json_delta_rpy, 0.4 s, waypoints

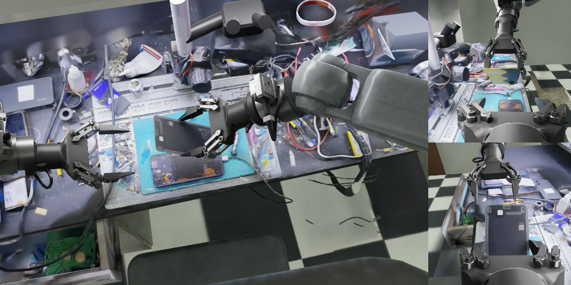R 416 3 140, 4 80 -60, 100 -5 0, 75. L 400 111 150, 0 -94 -34, -100 -1 1, 89. Camera 114 -9 958, 32 -6 -94, -17 -98 0

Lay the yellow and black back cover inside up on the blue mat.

{"right": {"position": {"x": 22.8, "y": 17.7, "z": -40.6}, "rotation": {"roll": -24.9, "pitch": -3.3, "yaw": -0.5}, "grip": 0.72}, "left": {"position": {"x": -5.0, "y": 16.5, "z": -28.6}, "rotation": {"roll": 17.6, "pitch": -0.2, "yaw": 0.2}, "grip": 1.00}}
